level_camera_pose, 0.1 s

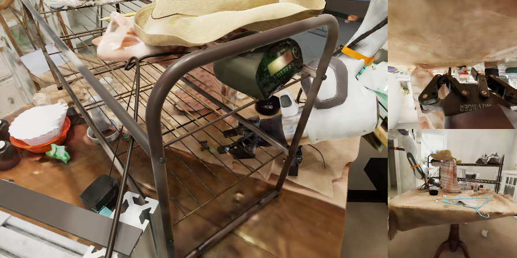R 82 463 496, -81 51 28, -32 1 -95, 59. Camera 496, 0 64 77, 100 0 0
R520616374419551528468501405059

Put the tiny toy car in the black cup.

R516619373418551526470500405060
